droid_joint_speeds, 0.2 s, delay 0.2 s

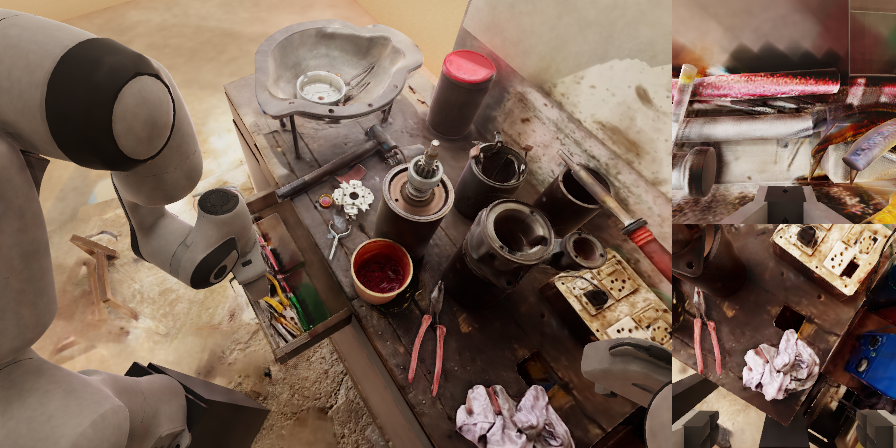R joints -1 -37 0 -158 0 120 44, 328 -306 314, -2 0 -100, 1 -100 0, 78. L joints 8 37 0 -154 10 187 75, 336 334 -54, -7 -2 -100, -53 -85 6, 0. Camera 149 3 770, 43 22 -88, 47 -88 1

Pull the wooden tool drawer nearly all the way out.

[0.00, 0.00, 0.00, 0.00, 0.00, 0.00, 0.00, 0.00, 0.26, -0.01, 0.02, -0.12, 0.11, 0.03, 0.19, 1.00]
